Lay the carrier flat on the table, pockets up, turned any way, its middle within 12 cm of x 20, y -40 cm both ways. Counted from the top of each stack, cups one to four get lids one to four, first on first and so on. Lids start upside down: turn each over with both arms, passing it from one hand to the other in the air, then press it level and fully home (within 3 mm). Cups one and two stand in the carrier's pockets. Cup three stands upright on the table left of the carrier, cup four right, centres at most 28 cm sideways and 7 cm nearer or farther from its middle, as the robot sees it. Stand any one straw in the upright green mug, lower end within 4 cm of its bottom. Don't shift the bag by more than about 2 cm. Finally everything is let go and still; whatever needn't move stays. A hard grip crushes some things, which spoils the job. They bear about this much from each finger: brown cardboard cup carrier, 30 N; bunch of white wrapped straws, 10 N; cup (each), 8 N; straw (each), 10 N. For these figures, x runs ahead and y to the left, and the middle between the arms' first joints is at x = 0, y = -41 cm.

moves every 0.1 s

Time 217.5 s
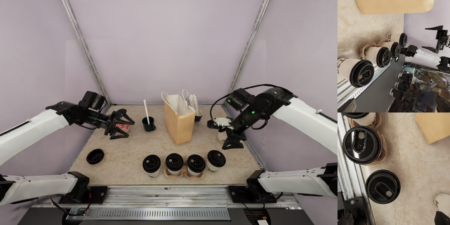C540 R559607329467594507520500598094 L453597336589546499546411501094

R498498499
hold
hold
hold
hold
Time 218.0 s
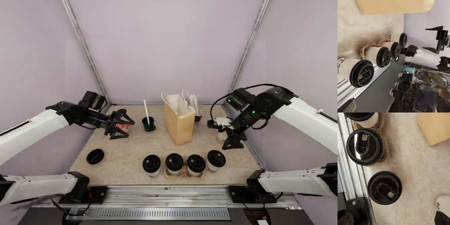C540 R558606328466594506520501598094 L453597336589546499546411501094

hold
hold
hold
hold
hold
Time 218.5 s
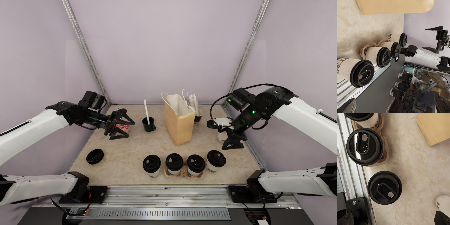C540 R558606328466594506520501598094 L453597336589546499546411501094

hold
hold
hold
hold
hold
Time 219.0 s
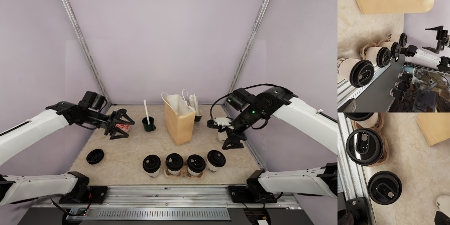C540 R558606328466594506520501598094 L453597336589546499546411501094

done
